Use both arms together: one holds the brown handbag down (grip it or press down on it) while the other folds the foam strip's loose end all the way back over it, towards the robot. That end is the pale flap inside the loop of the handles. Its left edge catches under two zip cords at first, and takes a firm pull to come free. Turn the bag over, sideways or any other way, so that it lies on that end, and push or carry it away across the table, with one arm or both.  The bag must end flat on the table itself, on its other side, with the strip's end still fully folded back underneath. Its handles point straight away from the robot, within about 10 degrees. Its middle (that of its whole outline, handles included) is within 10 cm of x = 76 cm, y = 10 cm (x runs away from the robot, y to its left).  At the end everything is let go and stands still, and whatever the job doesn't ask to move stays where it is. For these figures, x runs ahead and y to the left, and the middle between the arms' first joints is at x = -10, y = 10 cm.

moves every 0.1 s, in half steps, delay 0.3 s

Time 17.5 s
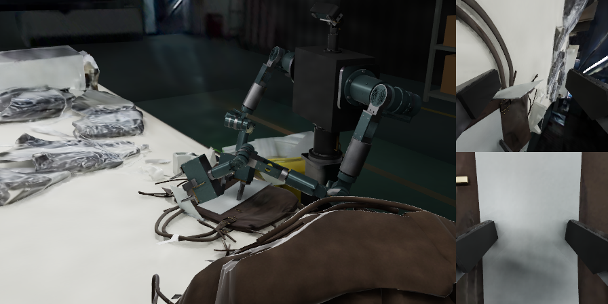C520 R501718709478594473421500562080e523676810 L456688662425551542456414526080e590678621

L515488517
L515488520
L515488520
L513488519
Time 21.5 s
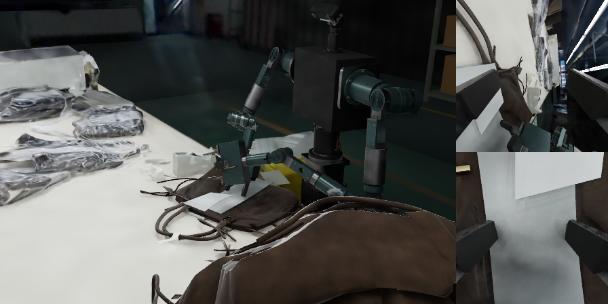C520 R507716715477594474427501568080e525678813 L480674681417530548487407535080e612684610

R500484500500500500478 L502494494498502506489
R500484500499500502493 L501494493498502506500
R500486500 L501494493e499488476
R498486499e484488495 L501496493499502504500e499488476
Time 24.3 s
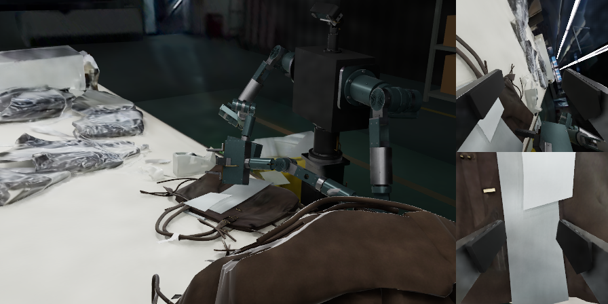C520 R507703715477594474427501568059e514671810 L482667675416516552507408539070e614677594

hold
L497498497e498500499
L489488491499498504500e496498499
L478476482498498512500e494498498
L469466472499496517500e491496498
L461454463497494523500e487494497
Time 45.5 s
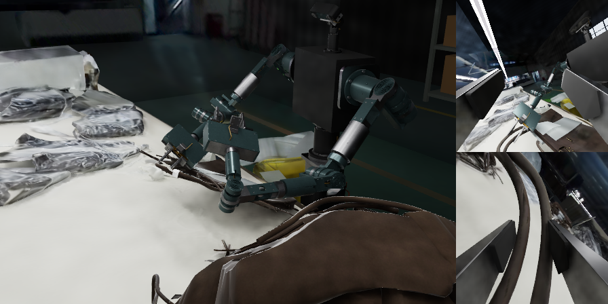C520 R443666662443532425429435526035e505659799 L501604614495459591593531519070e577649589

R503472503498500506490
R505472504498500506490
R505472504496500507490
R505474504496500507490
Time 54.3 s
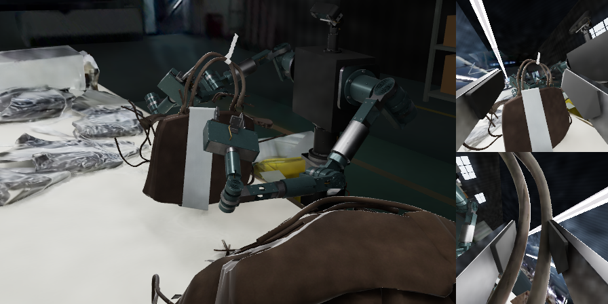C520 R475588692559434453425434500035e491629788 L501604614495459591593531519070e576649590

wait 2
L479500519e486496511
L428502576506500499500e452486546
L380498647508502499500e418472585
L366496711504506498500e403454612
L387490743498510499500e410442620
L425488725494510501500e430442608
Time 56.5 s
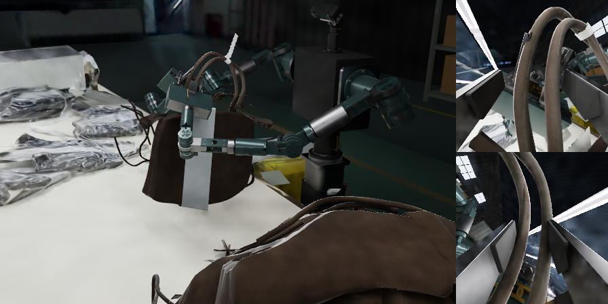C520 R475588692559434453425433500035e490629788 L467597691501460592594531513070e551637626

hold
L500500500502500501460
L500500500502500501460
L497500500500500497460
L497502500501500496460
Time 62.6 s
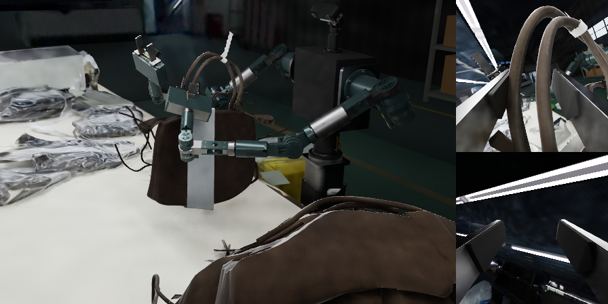C520 R420565722489413451433471568059e494650808 L467599691500460592594531514045e552638626

R413508563497528466500e512518502
R420518564499526463500e512518502
R428526563503522464500e513518503
R436534559504520467500e512516502
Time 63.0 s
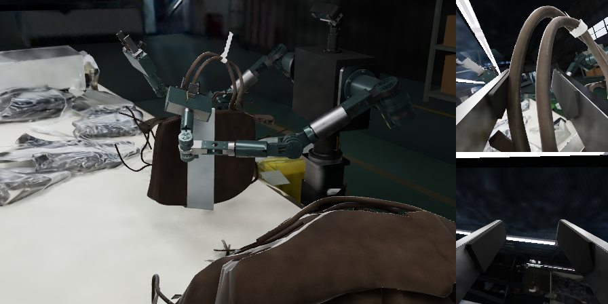C520 R399563735456419462447490584059e496654809 L467599691500460592594531514045e552638626

R444542555505516465500e512516502
R455548551507512467500e513516503
R466548547507510469500e513516503
R474552541510508469500e512514502
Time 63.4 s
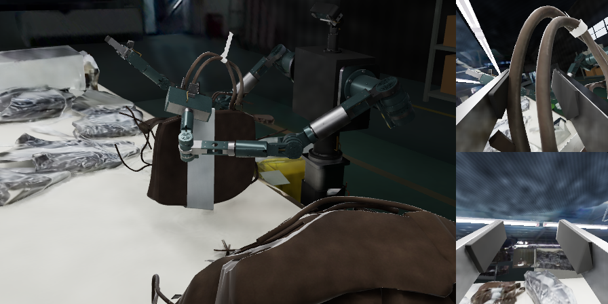C520 R383569748429436470461500592060e499657809 L467599691500460592594531514045e552638626

R482552535510504472500e512514502
R490550531509502474500e510514503
R495548525509500476500e510512503
R502544520509498479500e509512502
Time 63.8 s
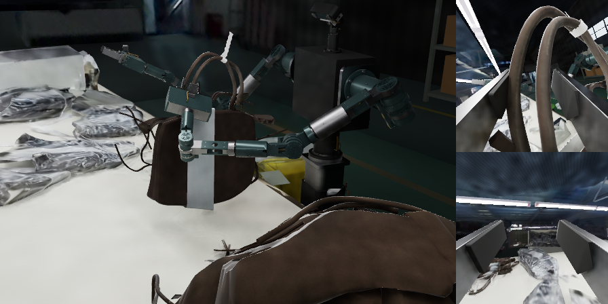C520 R375581757414458472468503595060e501661810 L467599691500460592594531514045e552638626

R505540517510498482500e509510502
R507534513507498485500e507508504
R508530512506498487500e506508502
R508522509506498489500e504506501
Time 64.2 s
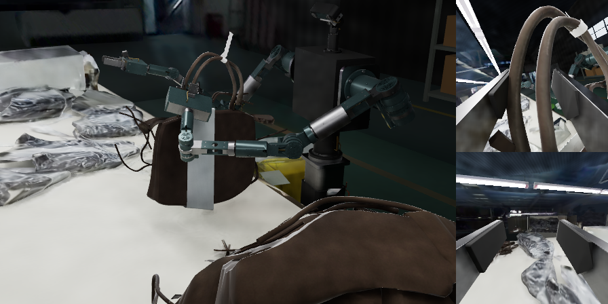C520 R374592762408476470468502595060e503663810 L467599691500460592594531514045e552638626

R506514505505498494500e504504501
R503508503e503502500
R502504501e502502501
hold
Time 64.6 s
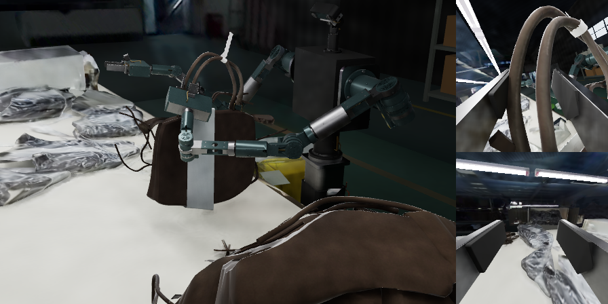C520 R376597764407487467467500594060e504664811 L467599691500460592594531514045e552638626

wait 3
L502500494499484502490
L503498487497470503490
L507504482499466504490
L504506483499466502490e558574473
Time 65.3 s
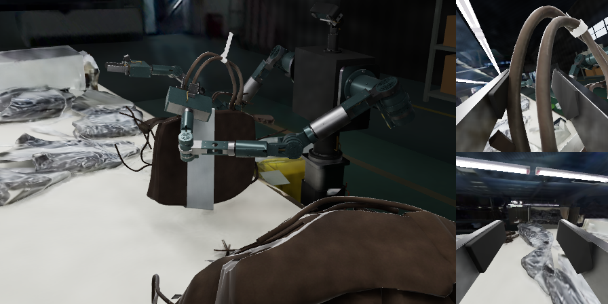C520 R376598764407487467466500594060e505665811 L467598692498460592594531516045e553640626

L505502484497466503490e555560467
L504508485496466502490
L503504484496468502490
L503502484496468502490
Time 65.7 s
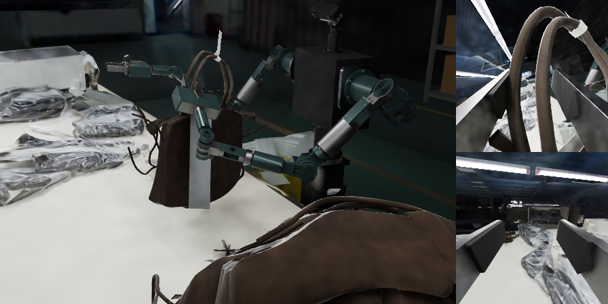C520 R376598764407487467466500594060e505665811 L467598687471462588584534542045e566658623

L503500484496466502490
L503502484496466502490e544528471
L504502485496466499490e540520463
L506506487493468499490
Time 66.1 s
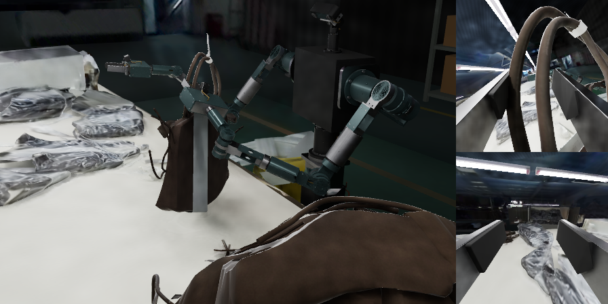C520 R376598764407487467466500594060e505665811 L466598684449464578570537562045e576668619

L505500484496468499490
L504500485496466499490
L509502486496468499490
L512504489493468499490
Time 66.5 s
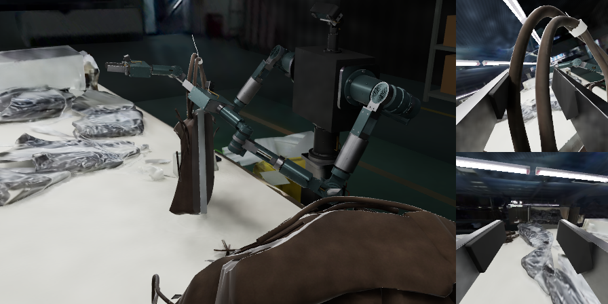C520 R376598764407487467466500594060e505665811 L466597680432466565554538575045e583672614

L510496482498464499490e530576679
L507492475504462495490e533564700
L506494487507478498490
L509492492504484501490
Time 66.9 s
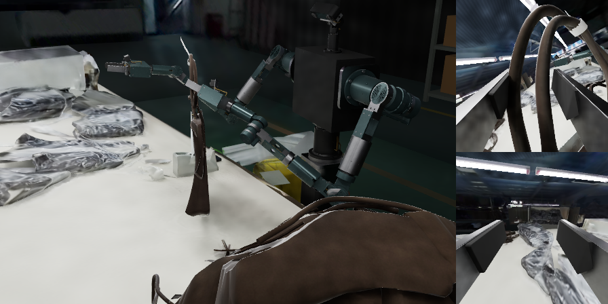C520 R376598764407487467466500594060e505665811 L468597678419469549535542584045e587673613

L509500492500480497490
L509496492501480498490e525500615
L505498494503490503490
hold
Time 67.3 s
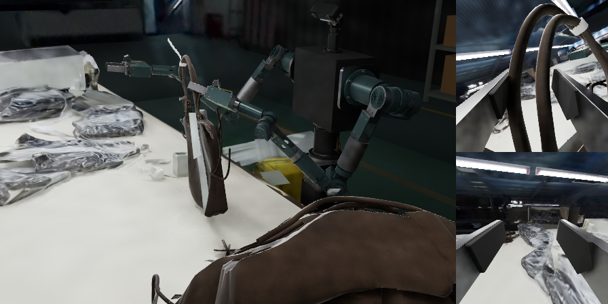C520 R376598764407487467466500594060e505665811 L469598674410471532519539590045e592681642

hold
hold
hold
hold
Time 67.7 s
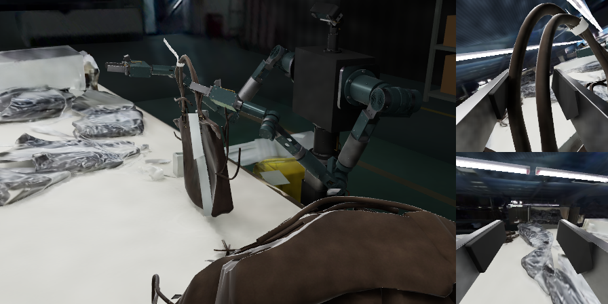C520 R376598764407487467466500594060e505665811 L470598673408470525512539591045e596681655

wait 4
L500498503e498500499
L502496510499504502490e497500495
L504494521497508503490e493500487
L503492528497512503490e491500480
L505492532496514505490e489498476
L508490538495514506490e487498471
L507490542494516508490e487498466
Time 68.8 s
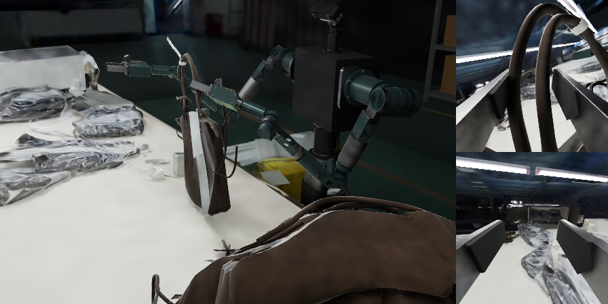C520 R376598764407487467466500594060e505665811 L470597676410469530516540590045e595681653

L508490540494520508490e485496462
L508494538495520506490e483494458
L508494535496518507490e483492455
L506496531496518505490e482490452
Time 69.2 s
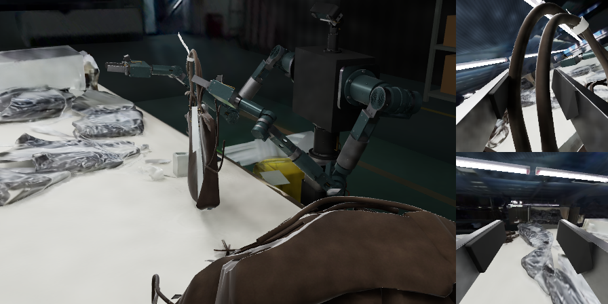C520 R376598764407487467466500594060e505665811 L472594685416466542525544586045e592681646

L502498523496518505490e481488451
L499498514499516504490e482486449
L492502506499512502490e481484448
L490502500499512502490e481482448
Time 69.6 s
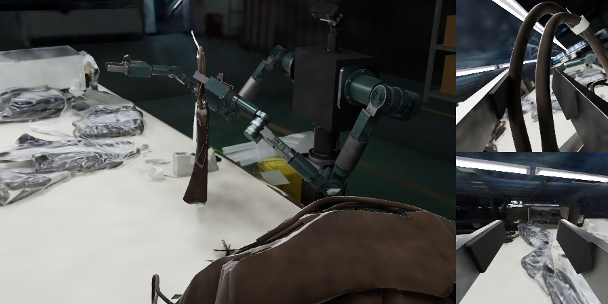C520 R376598764407487467466500594060e505665811 L474593693426462556537546580045e588679635

L484504492500510500490e482480449
L477506484500506500490e484478450
L475508477501504498490e486478450
L470510473501502496490e487476453
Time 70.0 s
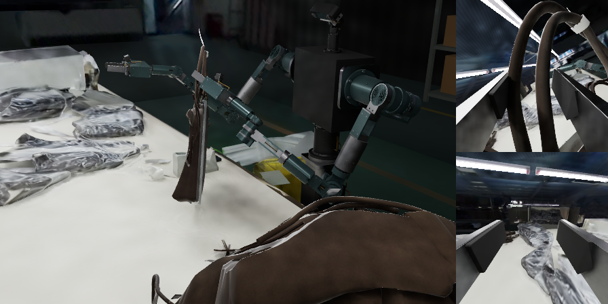C520 R376598764407487467466500594060e505665811 L472593693432461563545546577045e584675624

L468510469501502496490e487476456
L467508465501500496490e489476460
L465510464501498496490e490478461
L468510463501498496490e492478465
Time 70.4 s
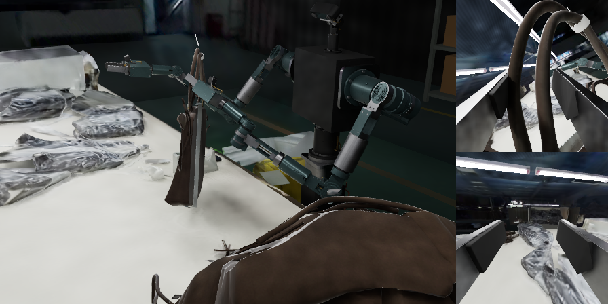C520 R376598764407487467466500594060e505665811 L466595687433462564547544576045e581670614

L471510466501496496490e494482469
L474506469501496496490e495484475
L480506474501498496490e495486481
L485504480e499490486
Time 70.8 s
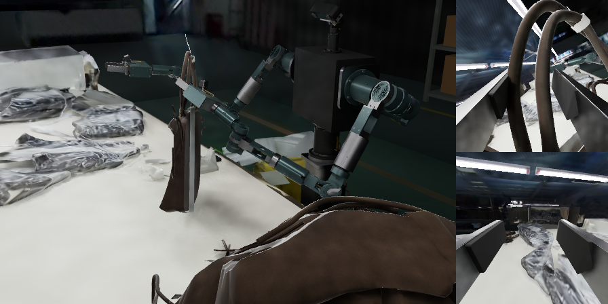C520 R376598764407487467466500594060e505665811 L459597680431463562547542578045e579666608

L490502490e498494493
L498500496e500498497
hold
hold
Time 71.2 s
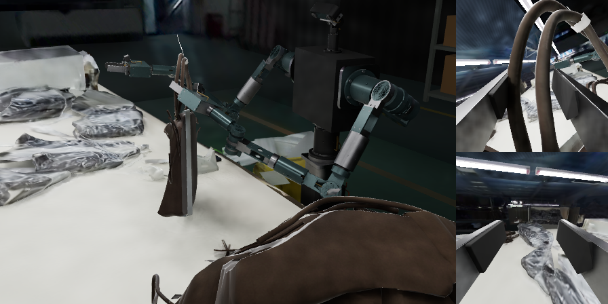C520 R376598764407487467466500594060e505665811 L455598675429464560547540579045e578664604

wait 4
L499500502500498500490e500500500
L498498506500494500490e502504504
L501498511500488503490e502508510
L501496514499484504490e505512517
L505498517499482504490e504516521
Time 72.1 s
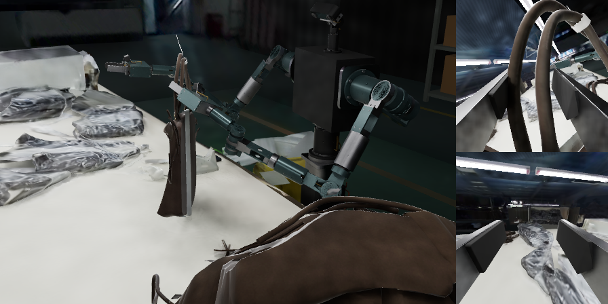C520 R376598764407487467466500594060e505665811 L455598675427465559545541580045e579664604

L507494513499476504490e505518525
L513494516499474504490e507518526
L518492510500472503490e508520532
L520496504500472500490e509522533
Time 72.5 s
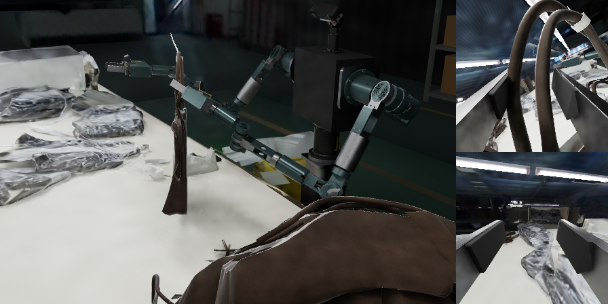C520 R376598764407487467466500594060e505665811 L455597677421462549533542585045e579667608

L527496502500472500490e511520534
L531498494503470497490e511520534
L533500488502472494490e509518533
L534502487502476494490e510516532
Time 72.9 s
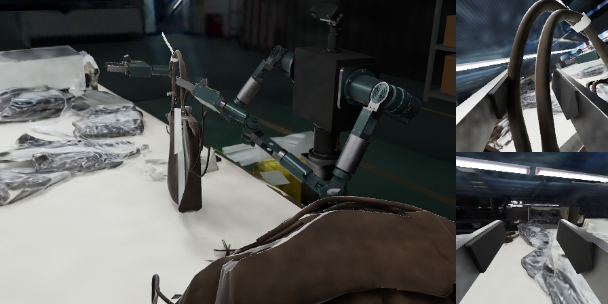C520 R376598764407487467466500594060e505665811 L459595678413461530512543590045e581671614

L533506485501478493490e510514529
L531508484502480491490e508512525
L529506487502484494490e508510522
L520506491502490494490e506508515
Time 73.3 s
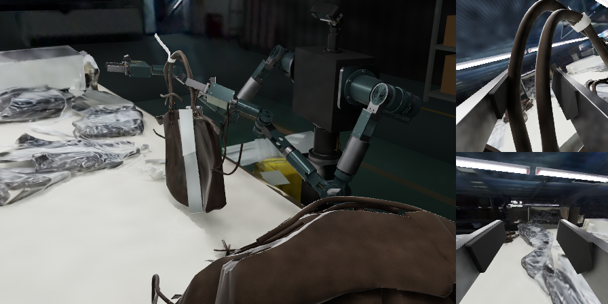C520 R376598764407487467466500594060e505665811 L466596673406466508493541591045e583675621

L512506494501494496490e504504508
L506502499e502502504
hold
hold
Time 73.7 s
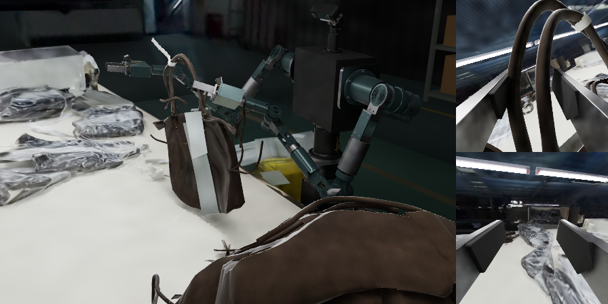C520 R376598764407487467466500594060e505665811 L471597671405469500487541590045e584676625

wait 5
L500512497506500492490
L498524493515500484490
L498522493517502485490
L491518495510502490490
L482516490506500492490
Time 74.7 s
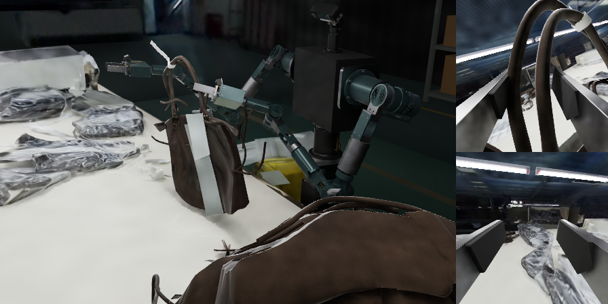C520 R376598764407487467466500594060e505665811 L471599670403474497487538592045e584677626

L480516489505500494490
L480514489507500495490
L480516489507500495490
L479514491507500495490
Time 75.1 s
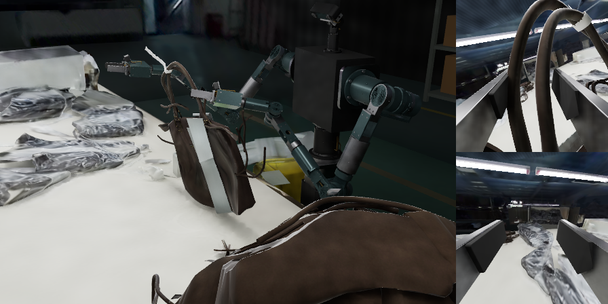C520 R376598764407487467466500594060e505665811 L468603669402482497491532594045e584677628

L481514492505500494490e487490487
L480512489505500494490e484486482
L479510488505500494490
L477510487507500495490
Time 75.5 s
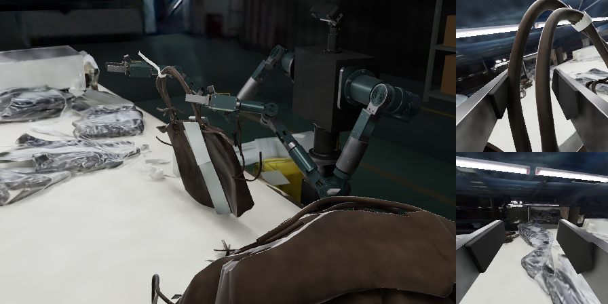C520 R376598764407487467466500594060e505665811 L464607667401486496492529595045e583676628

L477508487505500497490
L477510487507500495490
L478510489507500495490e484484482
L478508489507500495490e482482478
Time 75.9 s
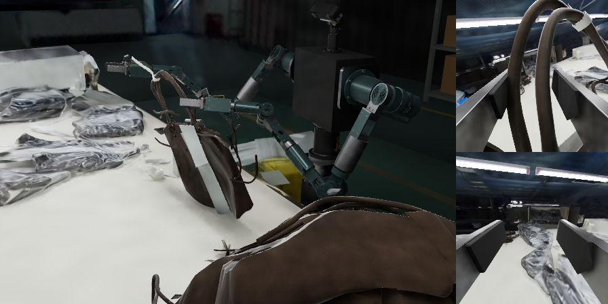C520 R376598764407487467466500594060e505665811 L459610664401491496494526596045e580674626

L482506490
L483508489504500495490
L480512486505500494490
L479510488505498497490
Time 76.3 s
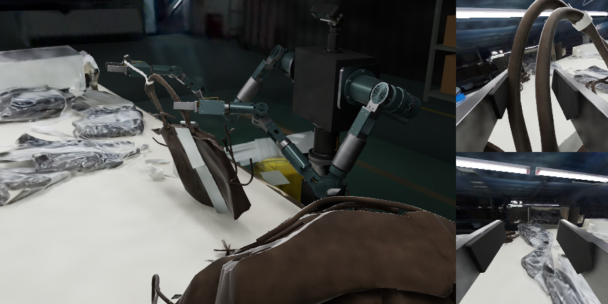C520 R376598764407487467466500594060e505665811 L454612662400494496495523597045e578671623

L479512488507498495490
L479514488505500494490e486482479
L479512488507500495490e486480473
L477510487507500495490
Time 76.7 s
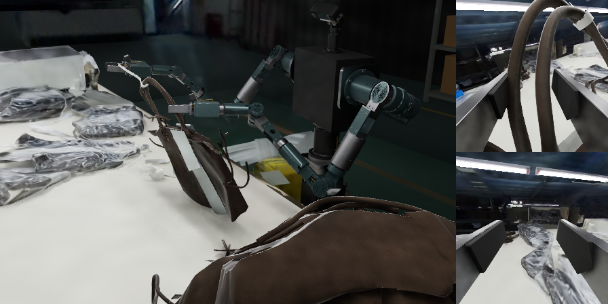C520 R376598764407487467466500594060e505665811 L450614659400498495495521598045e576669622

L482508490505500497490
L485510490505500497490
L482514488505500494490
L480514486507500495490
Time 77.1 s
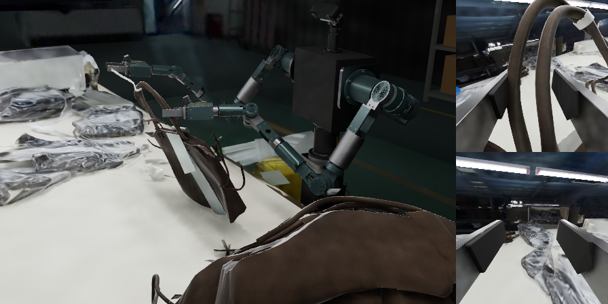C520 R376598764407487467466500594060e505665811 L446617657400502495496518598045e573666619

L482514488507500495490e491486482
L482516488507500495490e489482478
L479514488507500495490
L480516486505498494490
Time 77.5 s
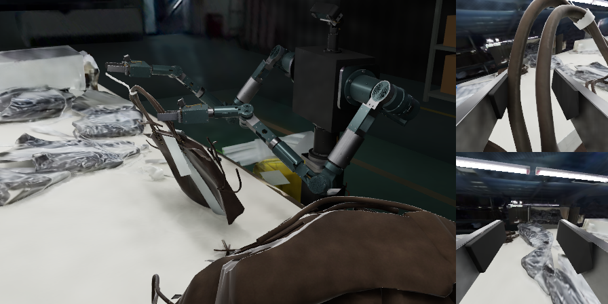C520 R376598764407487467466500594060e505665811 L442620654400506495496515599045e572665618

L485512490504498495490
L486514491507500495490
L485520490507500495490
L485522490507500495490
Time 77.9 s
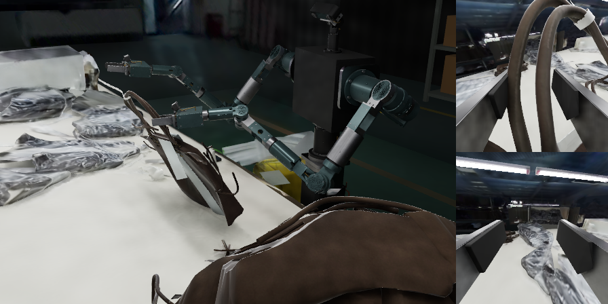C520 R376598764407487467466500594060e505665811 L438623651401510495496512599045e570662616

L485522490508500494490e494486485
L485522490508500494490e491484485
L485520490505500494490
L485522490505500494490
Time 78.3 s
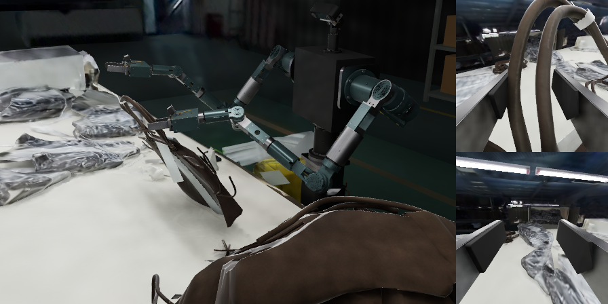C520 R376598764407487467466500594060e505665811 L434627649401515496497507600045e569661615

L489516491505500494490
L495520496505500494490
L498526499505500494490
L498530499506500492490
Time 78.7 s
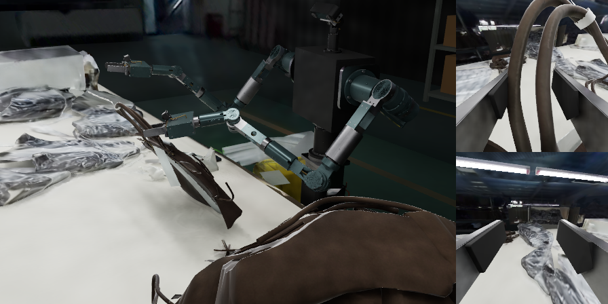C520 R376598764407487467466500594060e505665811 L431631647402519496497504600045e568659613

L500530500506500492490
L500530500506500492490
L500530500506500492490
L500530500505500491490
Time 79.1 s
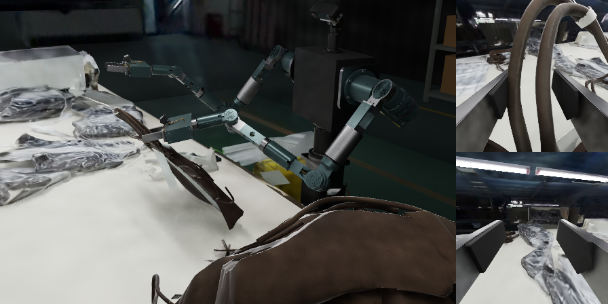C520 R376598764407487467466500594060e505665811 L430635646403523497497500600045e568659613

L501518498e499494492
L503518500503500497490
L502526501504500495490
L503530500504500493490
